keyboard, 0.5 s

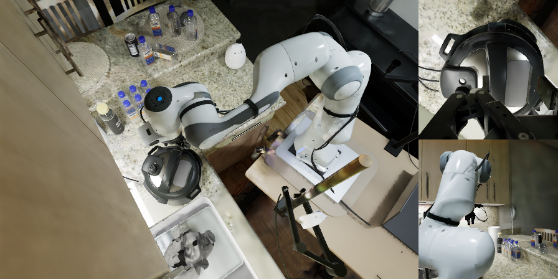R -129 866 350, -1 100 6, 97 2 -25, 60. Camera 1454, 0 92 40, 100 0 0

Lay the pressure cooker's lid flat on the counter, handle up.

> a8 r1 s19 k1 x1
